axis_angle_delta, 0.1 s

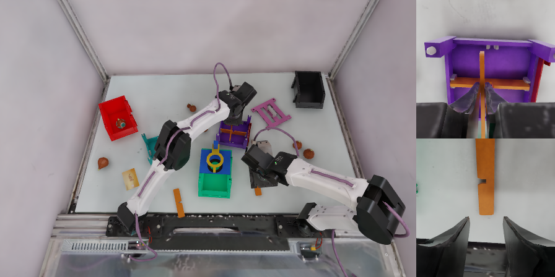R 152 -152 73, 37 3 -93, 10 -99 1, 39. L 421 -60 68, 49 -6 -87, -15 -99 -1, 4. Camera -174 13 968, 50 3 -87, 1 -100 -3

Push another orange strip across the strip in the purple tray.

right position: 0.0 0.0 0.0; rotation: -0.44 0.54 -0.72 0.1; gripper: 4.0
left position: 0.4 -0.9 0.0; rotation: -0.45 -0.52 -0.72 3.3; gripper: 0.0
